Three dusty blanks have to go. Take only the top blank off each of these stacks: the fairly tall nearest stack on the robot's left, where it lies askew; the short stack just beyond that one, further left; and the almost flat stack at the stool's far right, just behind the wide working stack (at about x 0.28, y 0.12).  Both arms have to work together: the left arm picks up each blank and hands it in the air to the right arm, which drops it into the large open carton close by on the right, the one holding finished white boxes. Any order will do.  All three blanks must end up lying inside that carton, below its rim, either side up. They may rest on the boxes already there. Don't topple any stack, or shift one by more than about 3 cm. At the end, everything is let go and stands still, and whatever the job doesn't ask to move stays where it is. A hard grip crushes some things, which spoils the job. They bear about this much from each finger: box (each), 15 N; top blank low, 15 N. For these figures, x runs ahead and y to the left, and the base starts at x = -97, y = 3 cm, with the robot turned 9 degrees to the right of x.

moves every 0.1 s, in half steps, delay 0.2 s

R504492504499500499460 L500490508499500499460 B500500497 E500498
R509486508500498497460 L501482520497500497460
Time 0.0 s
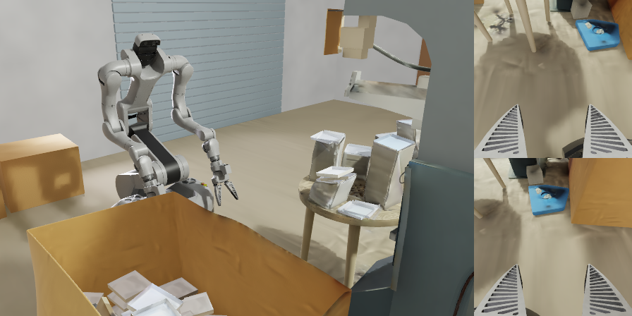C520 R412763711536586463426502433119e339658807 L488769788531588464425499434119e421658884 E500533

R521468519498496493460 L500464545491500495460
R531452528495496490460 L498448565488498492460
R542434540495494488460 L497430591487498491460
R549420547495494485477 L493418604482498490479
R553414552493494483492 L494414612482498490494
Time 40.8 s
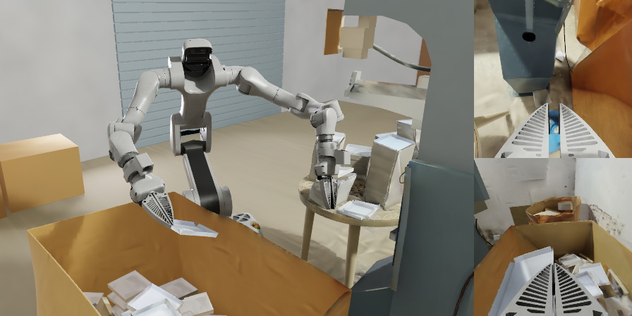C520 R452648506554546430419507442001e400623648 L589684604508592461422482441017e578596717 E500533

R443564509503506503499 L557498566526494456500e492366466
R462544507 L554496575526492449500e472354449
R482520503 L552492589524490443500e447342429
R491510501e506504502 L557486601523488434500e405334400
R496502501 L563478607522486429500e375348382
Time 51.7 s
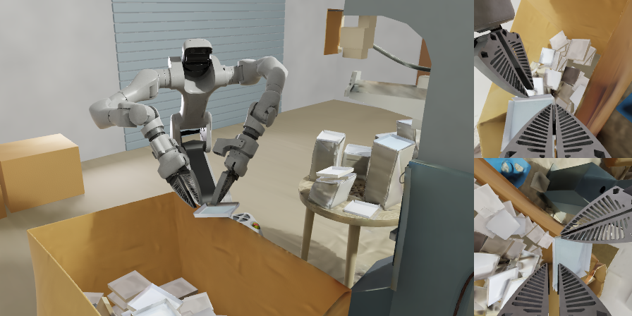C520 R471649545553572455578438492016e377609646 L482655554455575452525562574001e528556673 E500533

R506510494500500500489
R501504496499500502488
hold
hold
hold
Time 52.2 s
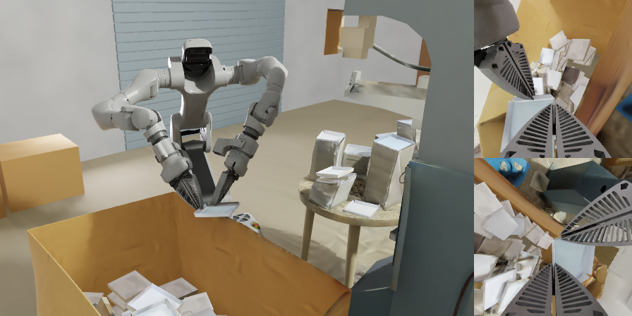C520 R474652544553572455578438492001e379610646 L482655554455575452525562574002e528556673 E500533

R496502499
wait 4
L500500500500500500529
L500500500500500500529
L500500500500500500515
hold
hold
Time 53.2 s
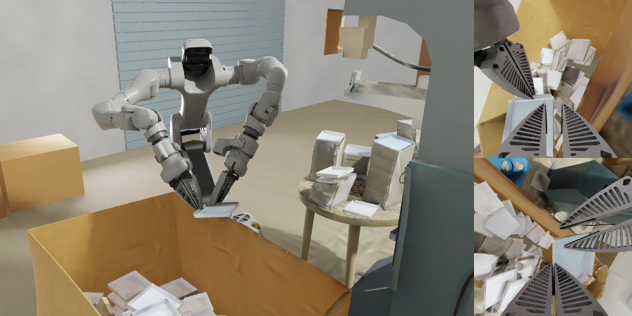C520 R473652544552572455579439492001e379610646 L482655554455575452526562574028e528556673 E500533

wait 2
L506490506
L513478512
L530452524
L542434532
R494500492503504499500 L551420532
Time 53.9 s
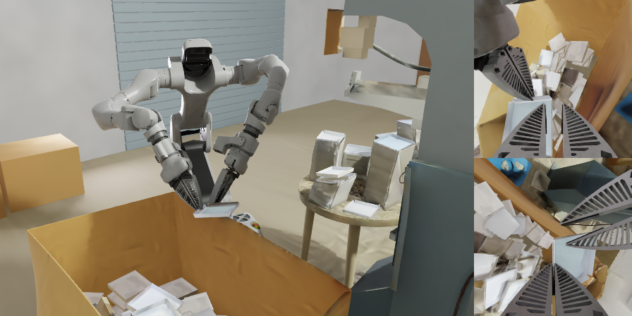C520 R473652544552572455579439492001e379610646 L483653557454576453526562574029e530553675 E500533

R486502483503506497500 L551418532
R471510464506514495500 L541438523
R460516448508520494500 L529456513e530478526
R456530445509524492500 L515478507e521492515
R456544447509526492500 L511492499
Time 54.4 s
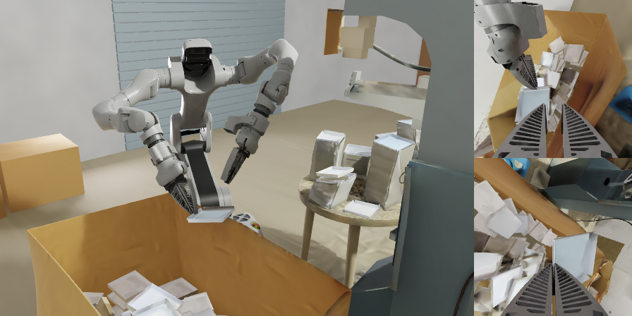C520 R468654539550573454577438485001e380610645 L492638565454575453526562574029e539540684 E500533

R456560453511526493500 L507498498
R457570455510526495500 L507498498
R462572461510526495500 L507498498
R464570466510524495500 L505498497
R475554478508516496500
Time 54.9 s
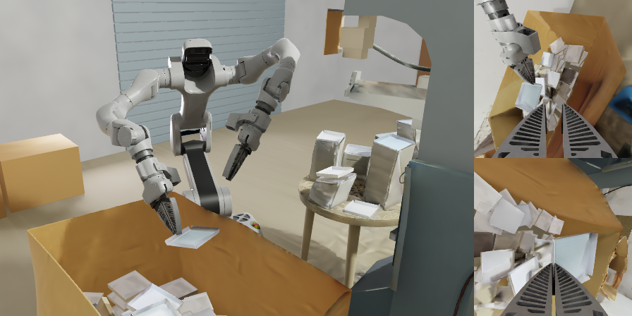C520 R457665525543574448567435463001e385612645 L493636566454575453526562574029e541539685 E500533

R485538487504510499500
R495520494
R498510499
R500504500500502500540
R498504499500502500540
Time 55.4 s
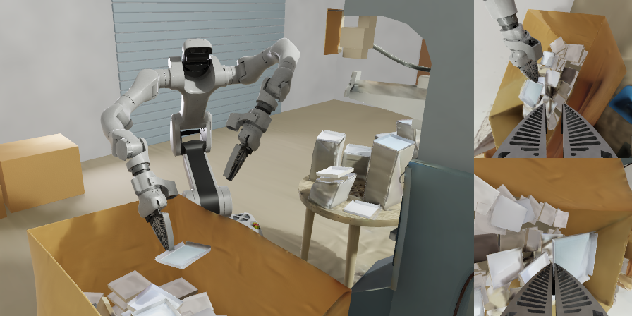C520 R452674521539575448561436453001e389614644 L493636566455575452526562574029e541539686 E500533

R499504502500500500531
R499504502500500500513
R499504502500500500506
hold
hold
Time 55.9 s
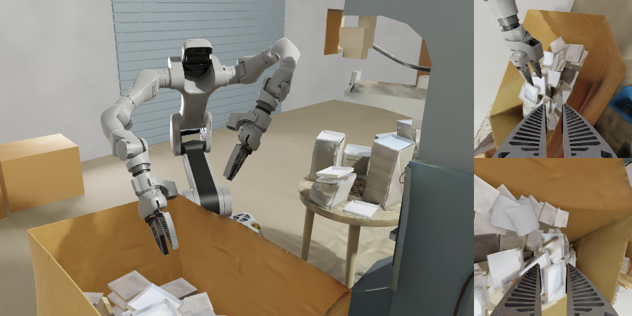C520 R452675521539575447561436453048e389614645 L493636566455575452526562574029e541539686 E500533

hold
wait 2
R496488505
R490476512
R483446520
R480424525
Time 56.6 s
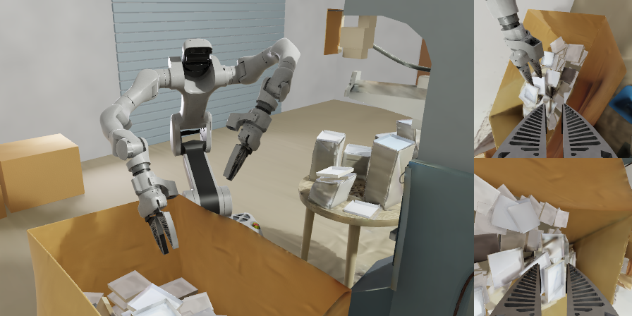C520 R452674521539575447561436453048e387614645 L493636566455575452526562574029e541539686 E500533

R479410521
R482410517
R489426509
R493444502
R496470501
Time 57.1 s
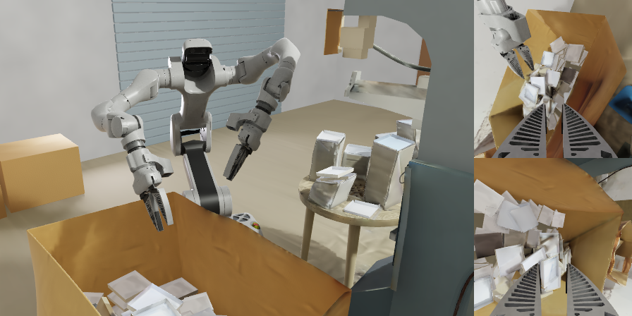C520 R448656527539576448561436453048e379611646 L493636566455575452526562574029e541539686 E500533

R501482498
R501490498
R501492498
R502494501
R502494501
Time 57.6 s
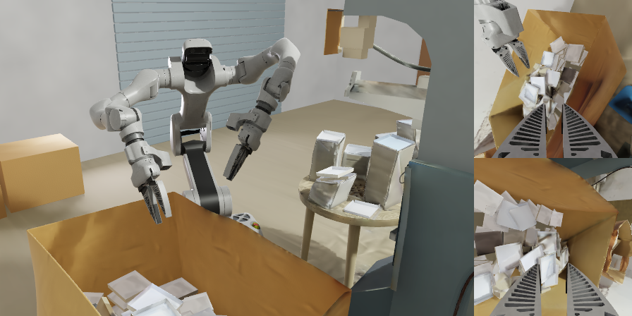C520 R447652527539576447561436453048e378609646 L493636566455575452526562574029e541539686 E500533

R500494500
R500496500
hold
hold
hold
hold
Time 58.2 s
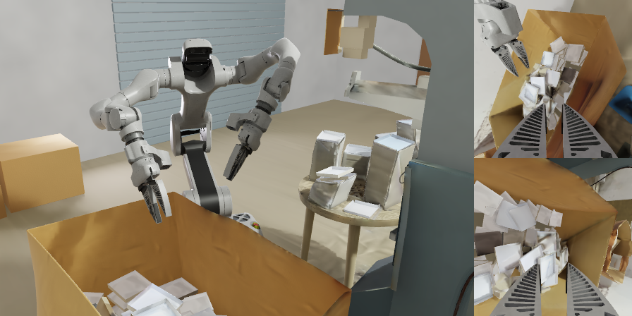C520 R447651527539576447561436453048e378609646 L493636566455575452526562574029e541539686 E500533

hold
hold
hold
hold
hold
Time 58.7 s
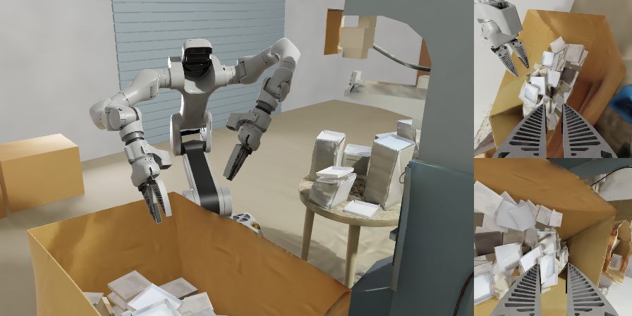C520 R447651527539575447561436453048e378609646 L493636566455575452526562574029e541539686 E500533

hold
hold
hold
hold
hold
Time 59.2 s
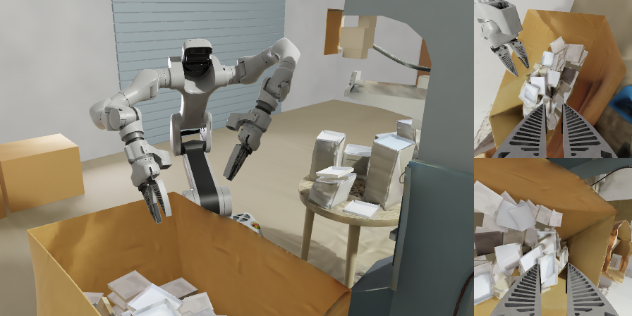C520 R447651527539575447561436453048e378609646 L493636566455575452526562574029e541539686 E500533

done
